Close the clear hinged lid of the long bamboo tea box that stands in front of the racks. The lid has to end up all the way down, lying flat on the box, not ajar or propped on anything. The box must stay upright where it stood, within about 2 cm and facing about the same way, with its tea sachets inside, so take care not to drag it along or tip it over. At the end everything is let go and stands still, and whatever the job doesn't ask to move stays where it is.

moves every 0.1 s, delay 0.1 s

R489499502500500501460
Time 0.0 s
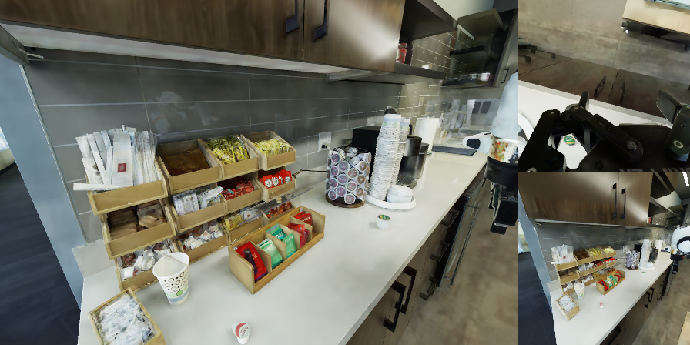C519 R641576351520597512434522428088e648494226

R479498504501500502460
R458495508501500504460
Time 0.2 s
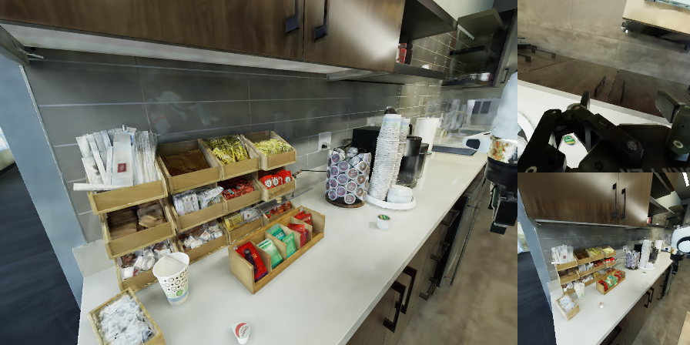C519 R639577351520597512435522427075e648494226

R442493512502501505469
R427490518502502506479
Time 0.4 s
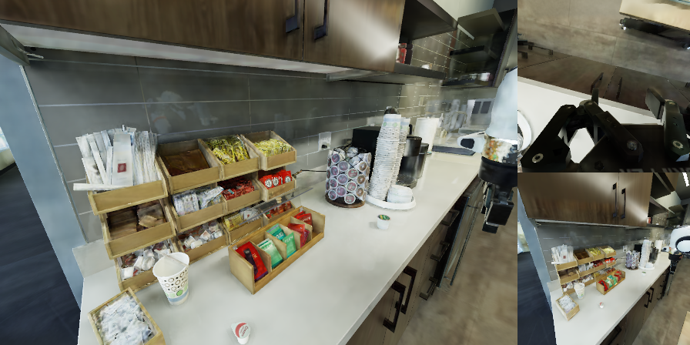C519 R632576352517598513435521427054e649494228

R418490522502502507490
R413490525502502507500
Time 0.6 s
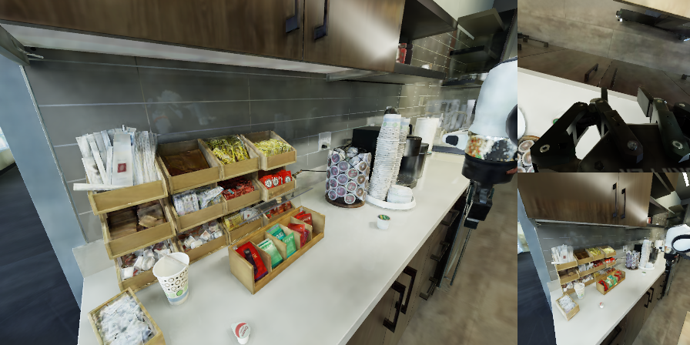C519 R620574353514598514434520427044e648492231

R412491527502502507500
R412492528502503507500
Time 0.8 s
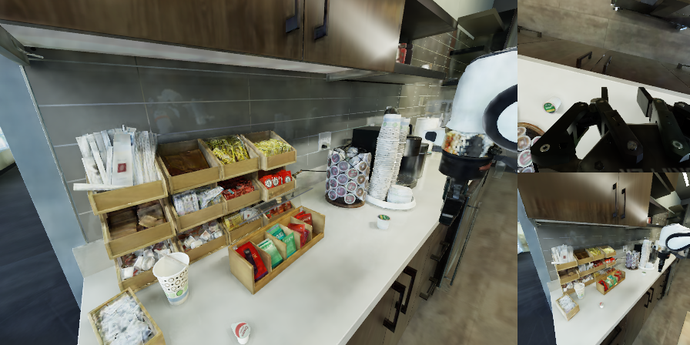C519 R604572357509598515433518428044e645490238

R412493529502503508500
R412493530502503508500
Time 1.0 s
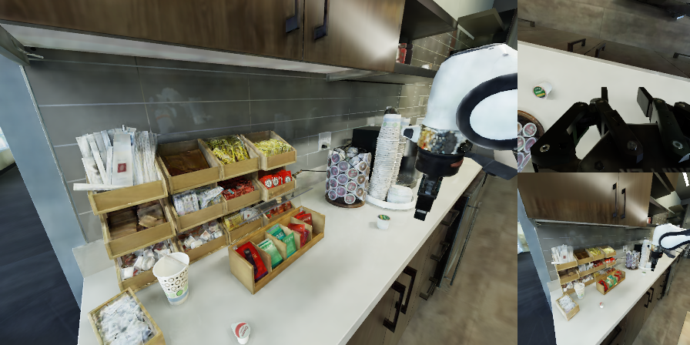C519 R591571360506598516432516428044e642488244

R412493531502503508500
R412493532502503508500
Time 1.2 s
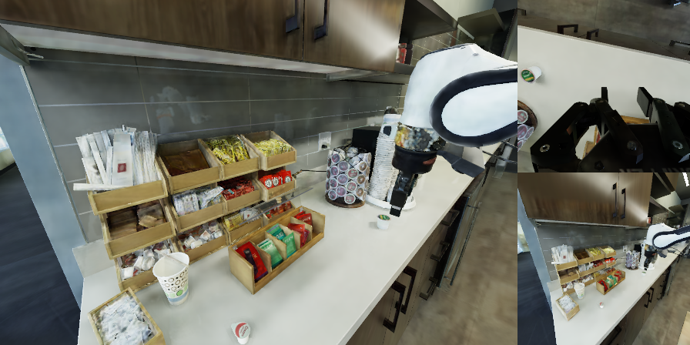C519 R578570364502598518432514429044e638486250

R411494534502502508500
R411495536501502508500
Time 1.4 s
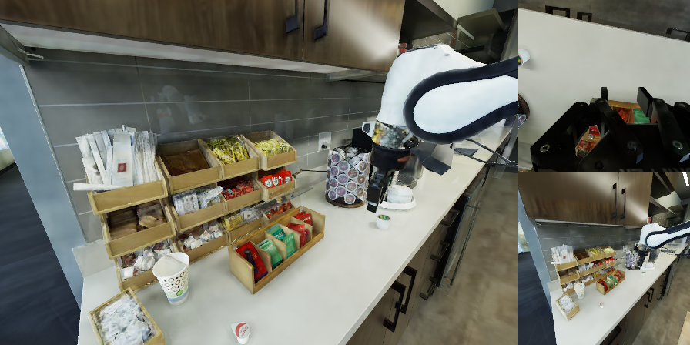C519 R566569367498598519431513429044e633486256

R411496538501502508500
R411498541501503508500
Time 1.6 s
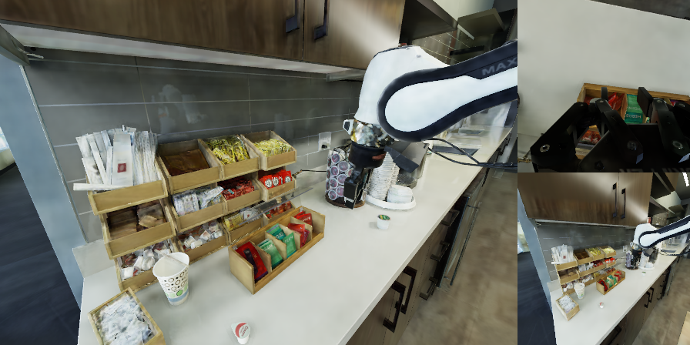C519 R556568371496598519431511429044e629486261

R411499544502503508500
R418501544501503508500
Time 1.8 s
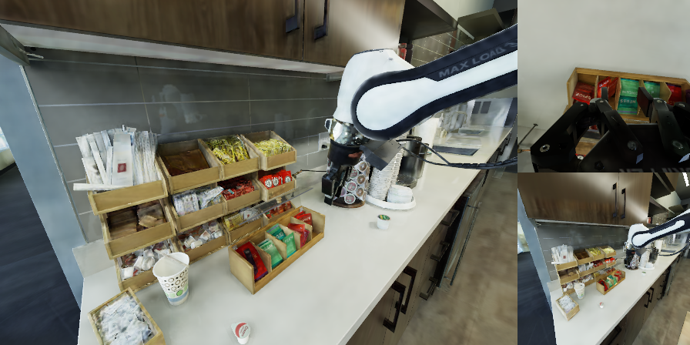C519 R541568377491597521430509429044e621487270

R426503544501502508500
R440503541501502507500
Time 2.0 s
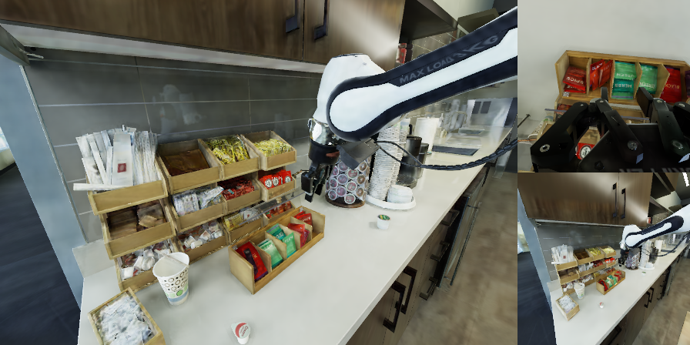C519 R533569381489597521429507430044e616489275

R450503538501502506500
R463502530501502505500
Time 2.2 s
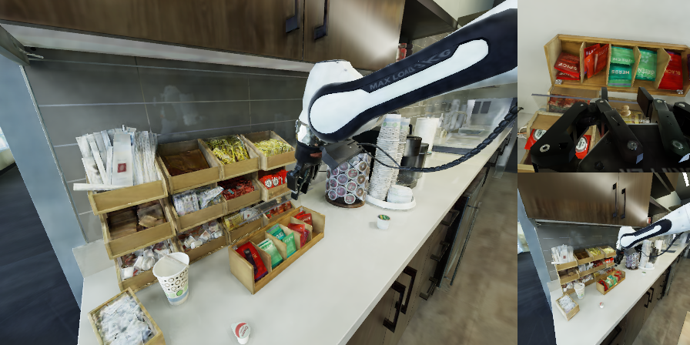C519 R526570386487597522429506430044e612491280

R471500523501502504500
R481499514500502503500
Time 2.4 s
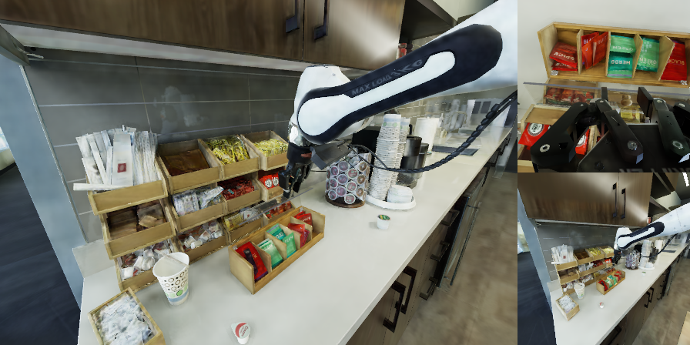C519 R522570390486596522429506430044e609493284

R487497508500502503500
R491497504
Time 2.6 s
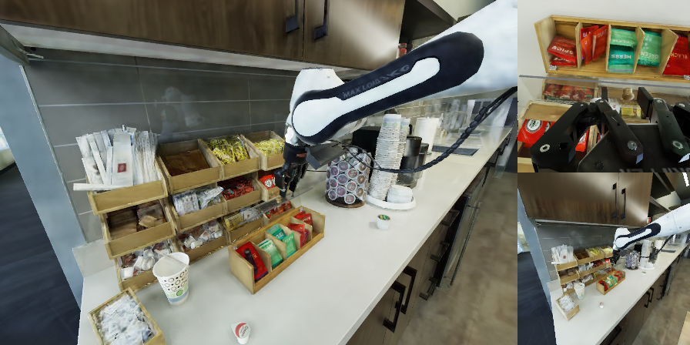C519 R521571392485596523429505430044e607494285

R493497501
R494498500
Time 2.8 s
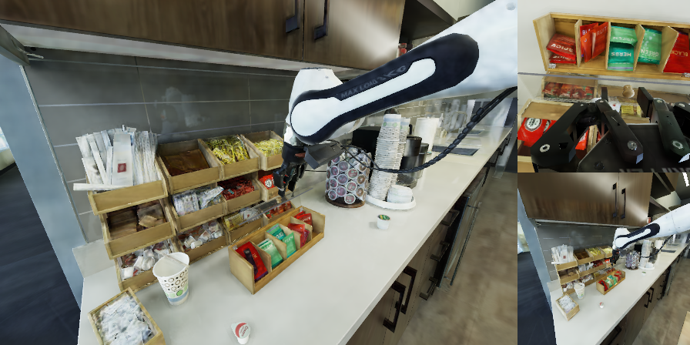C519 R520570392485596523429505430044e607494286

R495498500
R496499500
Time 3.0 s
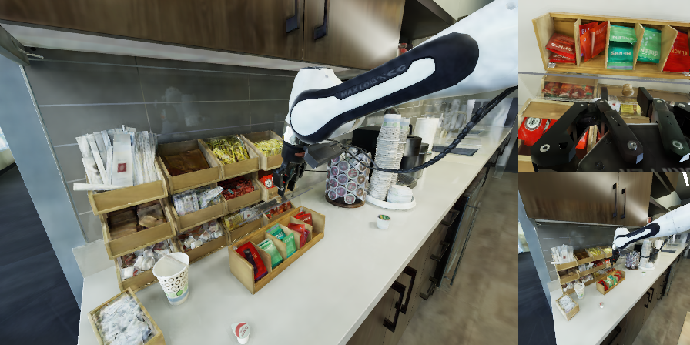C519 R520570392484596523428505431044e607494286

R497500501
hold
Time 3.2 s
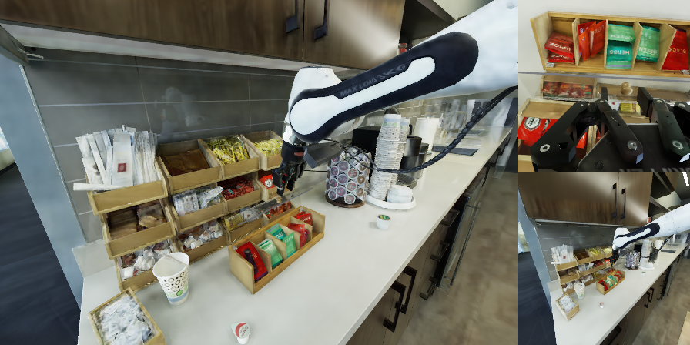C519 R519570392484596522428504431044e607494286

hold
hold
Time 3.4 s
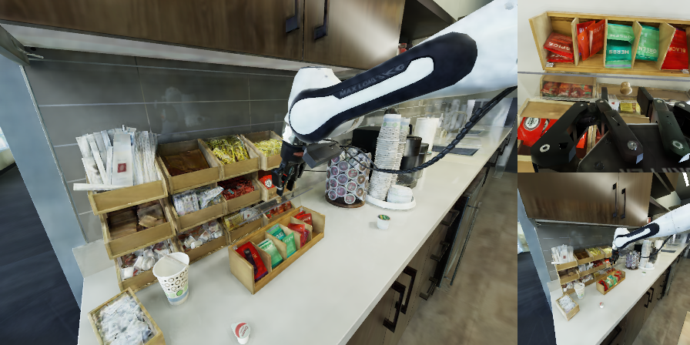C519 R519570392484596522427504431044e607494286

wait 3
R496503499497501496500
R492507499494501494500
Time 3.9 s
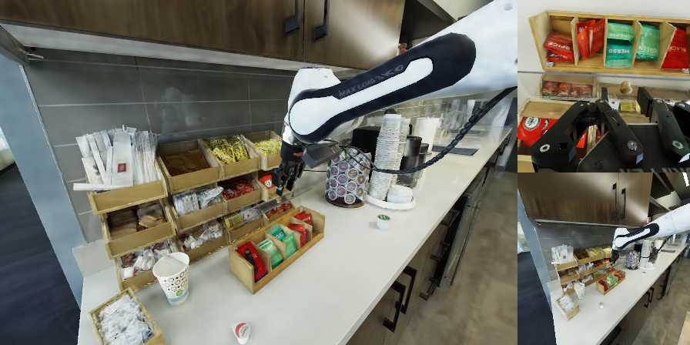C519 R519570392484596522427504431044e606495287

R490509498491502491500
R492510500491502491500
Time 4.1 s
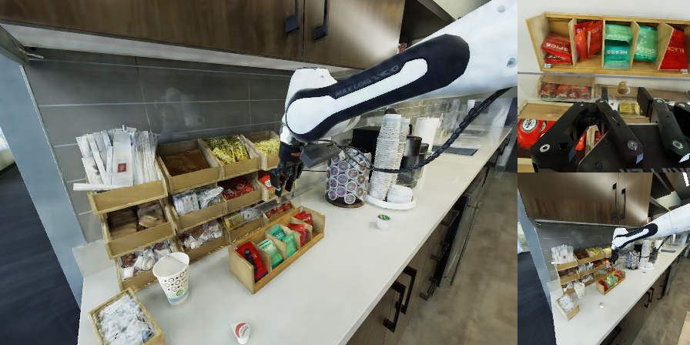C519 R517572391487598518427503432044e604496289

R495510502493502491500
R499510503494502492500
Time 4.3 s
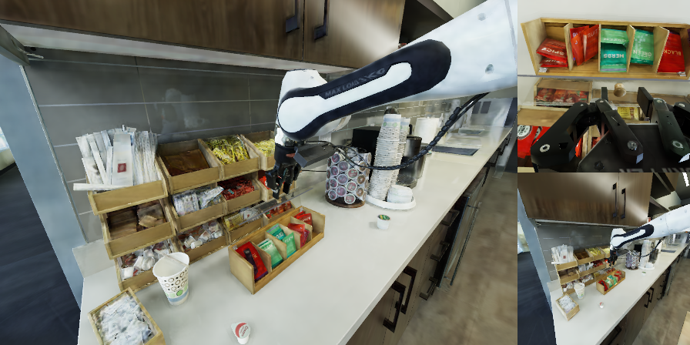C519 R515573391490599514426502432044e601499292

R501509502494502492500
R503508502494502492500
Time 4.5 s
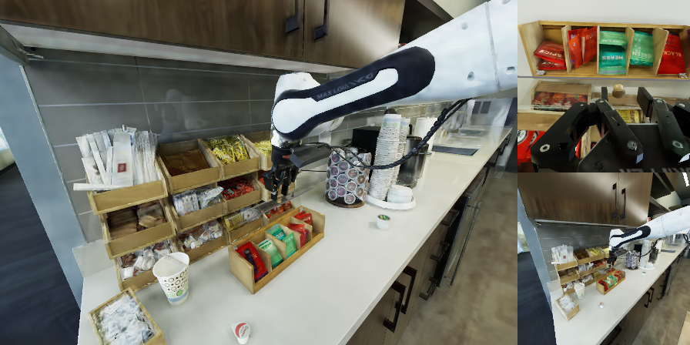C519 R515575392492599512426502433044e600500293

R503506501495501493500
R503503501497501494500
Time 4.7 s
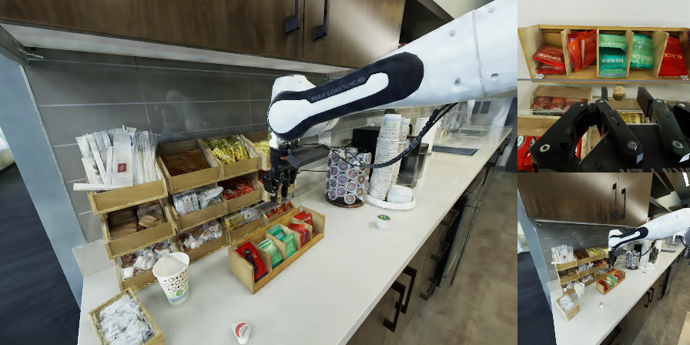C519 R515576392495599509425502433044e598502296

R504501500498500495500
R505499499499500496500
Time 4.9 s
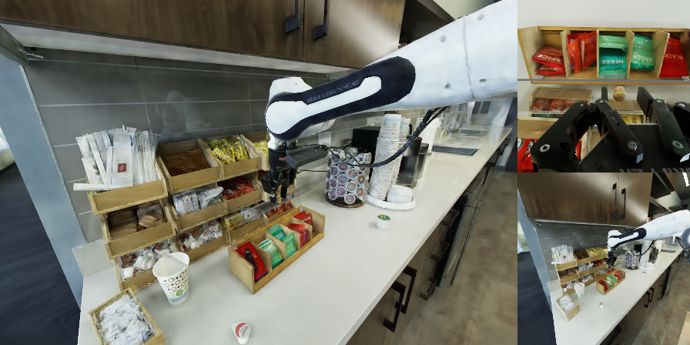C519 R514577392495600508425502433044e597503296

R506498498499500496500
R506498498499500496500
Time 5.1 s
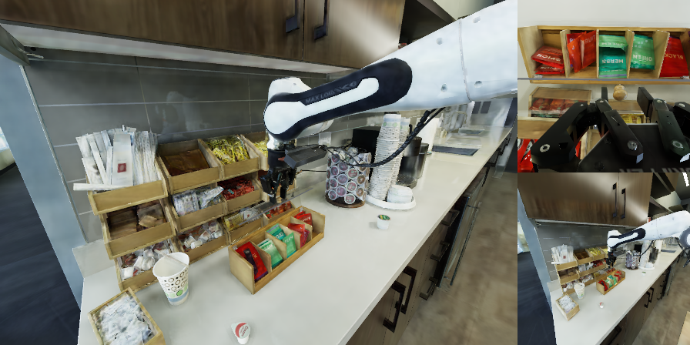C519 R514577392496600508425502433044e597503297

R506498498500500496500
R505498499500500497500
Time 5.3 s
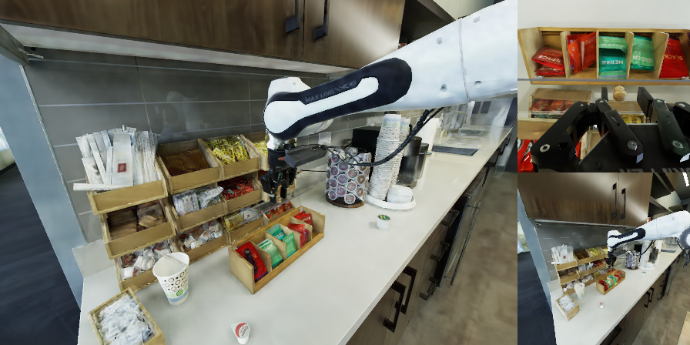C519 R515576392497600508426503433044e597503297

R504499499
R503500500
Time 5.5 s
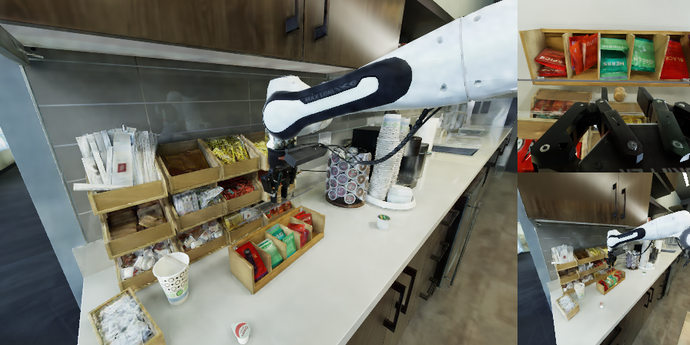C519 R515576392498600508426503433044e596504297

R502501501
hold
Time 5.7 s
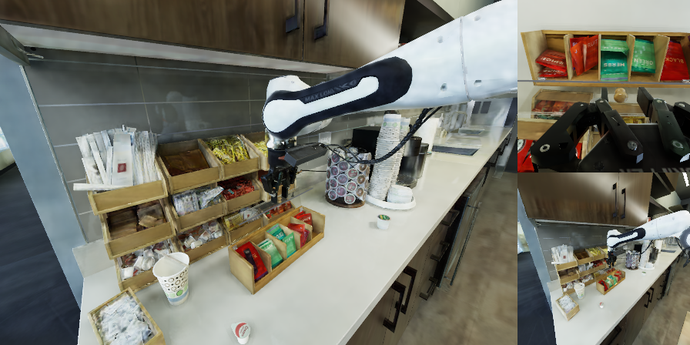C519 R515576392498600508426504433044e596504297

hold
hold
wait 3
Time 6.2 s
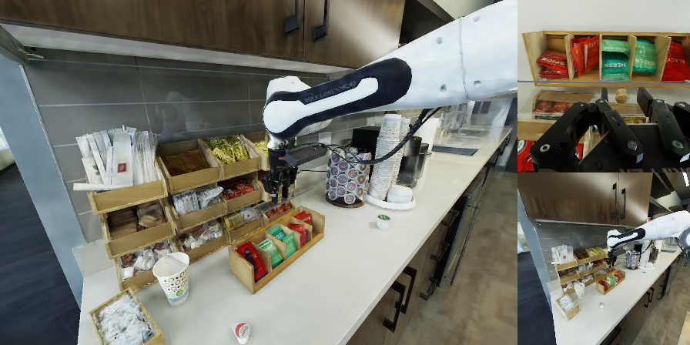C519 R516576392499600508425504433044e596504297

hold
R499499499500500500460
R500499500500500500460
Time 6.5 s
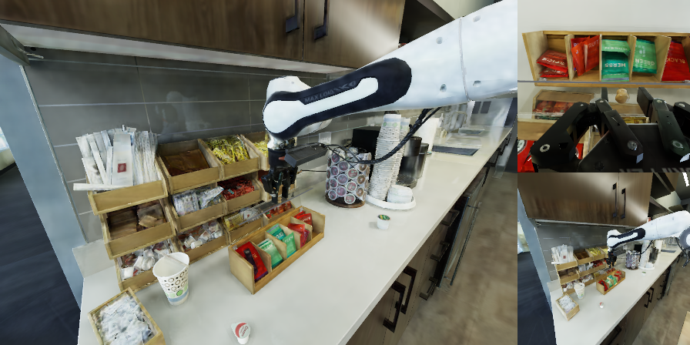C519 R516576392499600508426504433037e596504297

R500500500500500500460
R500500500500500500469
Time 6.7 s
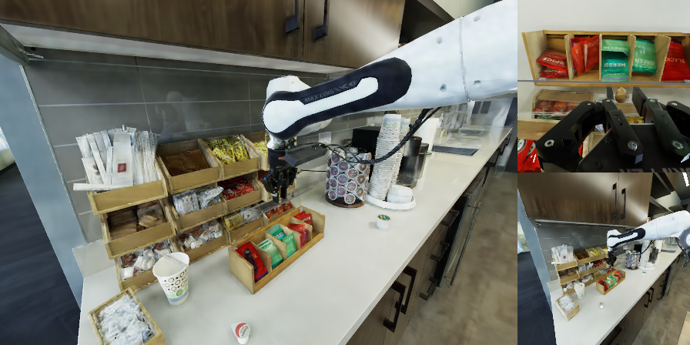C519 R516576392499600508426504433021e596504297

R500500500500500500479
R500500500500500500481
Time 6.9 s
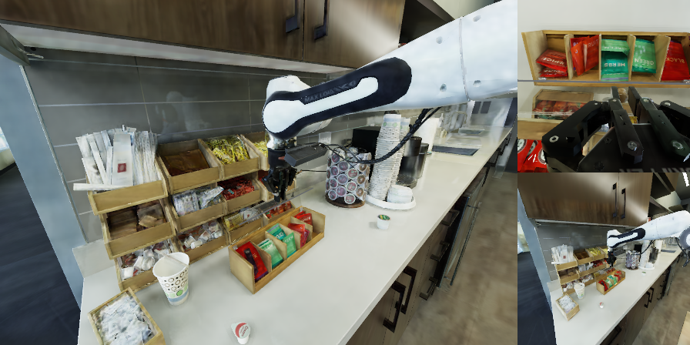C519 R516576392499600508426504433019e596504297

R500500500500500500481
R500500500500500500481
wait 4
R504502495505499504490
R508504491509498508490
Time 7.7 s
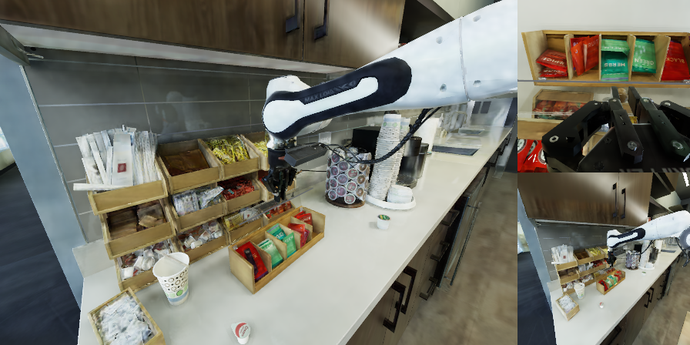C519 R515576392497600509426504433019e597503296

R513508485515498513490
R520511477518498516490
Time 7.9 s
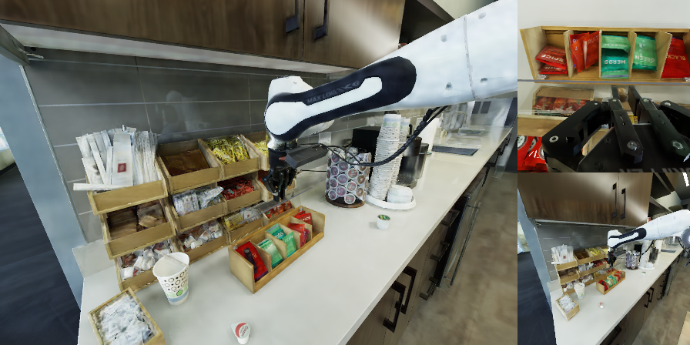C519 R515576393493599514426504433019e599500293

R526516471518499516490
R530520466516499514490
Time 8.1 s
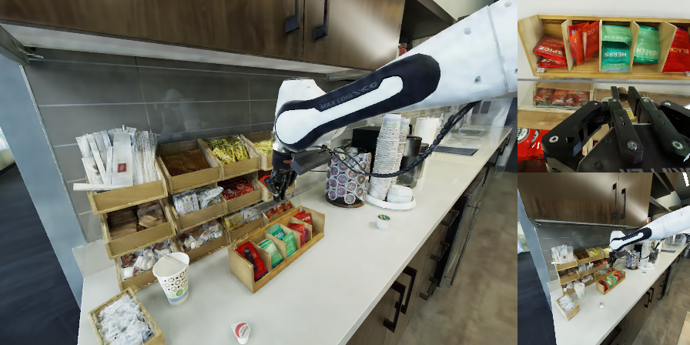C519 R516577391483595525426504433019e606495286

R532525464511500510490
R533530462506500506490
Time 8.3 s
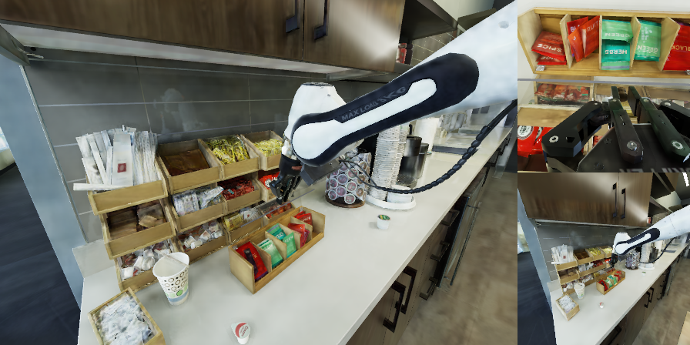C519 R519578388477592531426504433019e610492282

R533537462502501503490
R532542464
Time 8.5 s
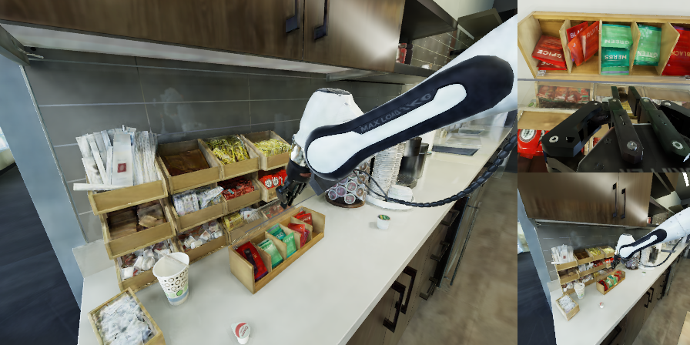C519 R522582384476592532425504434019e613490278

R528548468
R525551472500502501490
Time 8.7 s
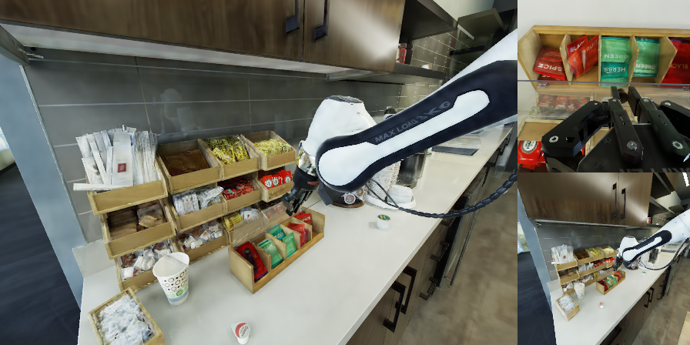C519 R525586381476592532425504434019e614489277

R520552479
R516550484500502502490
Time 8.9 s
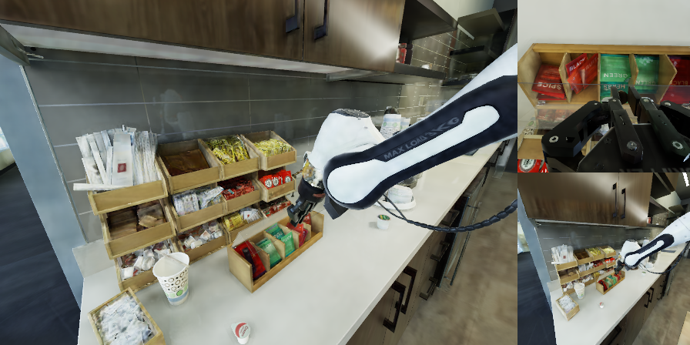C519 R528594378477592531424503435019e614489277

R510547490
R507545494
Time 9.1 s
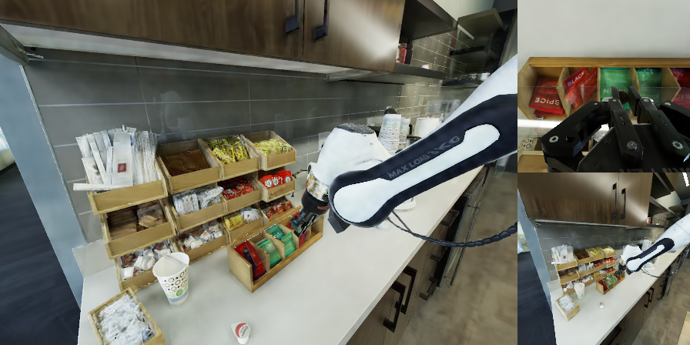C519 R529602376476592531424502435019e613490279

R503541498500501502490
R501538500
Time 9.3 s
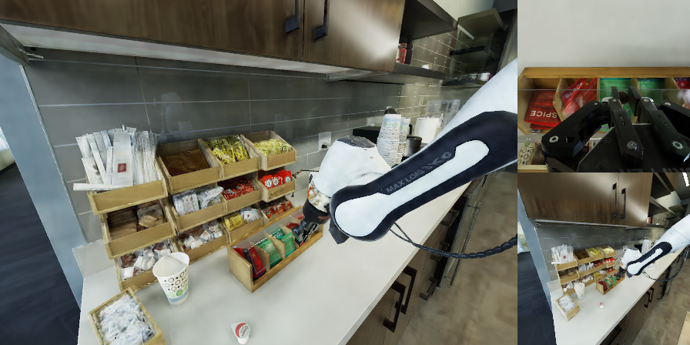C519 R529608376476592531423502436019e610491281

R500532502500500503490
R499527502
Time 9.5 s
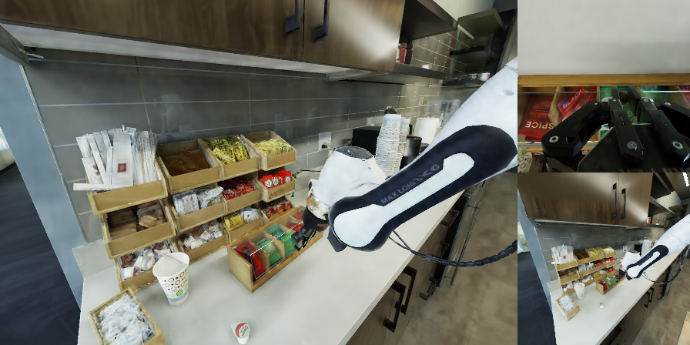C519 R529612376476592531423501436019e609492283

R499521502
R500516502
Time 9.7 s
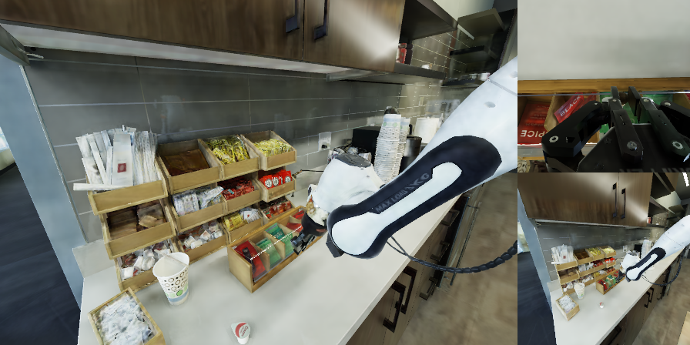C519 R529615377475592531423501436019e607494285

R501511501
R501507500
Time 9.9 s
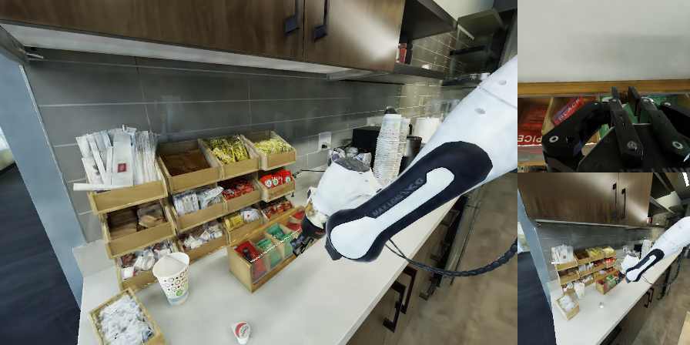C519 R528617377475592531423501436019e606494286

R502505499
R502503498
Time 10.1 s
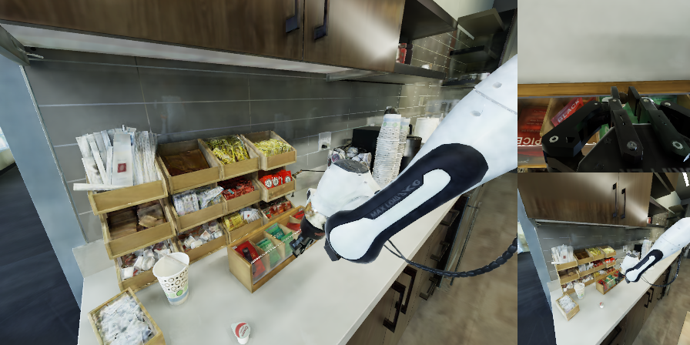C519 R528617378475592531423501436019e606495287

R503503498
R503503498
